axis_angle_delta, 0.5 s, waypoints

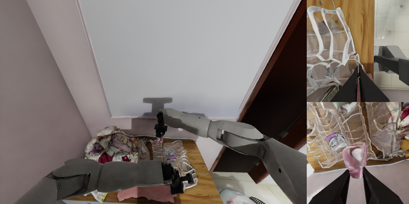R 678 15 202, -7 2 -100, 24 97 0, 30. L 388 -92 67, 0 -44 -90, -100 0 0, 3. Base. Camera 147 65 799, 89 1 -45, 1 -100 -1

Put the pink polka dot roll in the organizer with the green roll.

right position: 0.1 1.4 -0.8; rotation: -0.01 0.00 1.00 10.6; gripper: 2.5
left gripper: 0.0
base: 0.0 0.0 0.0
